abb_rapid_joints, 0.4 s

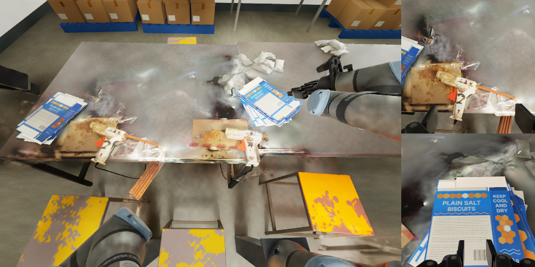R joints -102 -109 -111 -20 122 -41, 628 -430 172, 54 42 -73, 61 -79 -1, 28. L joints -44 -53 -109 -86 70 42, 374 364 430, 50 1 -87, 0 -100 -2, 87. Camera 132 -2 655, 51 -2 -86, -2 -100 1
T_ROB_R: MoveAbsJ [-101.9,-108.8,-111.0,-19.6,121.5,-40.9], vmax, fine, tool0;
T_ROB_R: g_MoveTo 28.4;
T_ROB_L: MoveAbsJ [-43.7,-52.5,-109.5,-85.8,69.5,41.9], vmax, fine, tool0;
T_ROB_L: g_MoveTo 87.2;

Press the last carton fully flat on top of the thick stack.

T_ROB_R: MoveAbsJ [-105.7,-97.1,-106.4,-43.6,117.7,-48.0], vmax, fine, tool0;
T_ROB_R: g_MoveTo 83.3;
T_ROB_L: g_MoveTo 87.1;
